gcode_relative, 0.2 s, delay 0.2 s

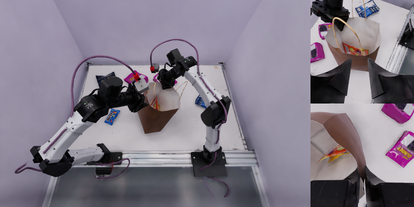R 362 -39 235, 11 59 -80, 98 -20 -1, 7. L 195 59 364, 43 -78 -45, -89 -45 -6, 39. Camera -163 14 969, 49 -1 -87, -1 -100 1

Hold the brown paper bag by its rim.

T1 G91 G1 X0.9 Y1.8 Z-1.0 A-1.0 B-0.2 C0.3 S0.0
T2 G91 G1 X3.2 Y-2.7 Z-3.1 A0.0 B0.2 C0.9 S37.7
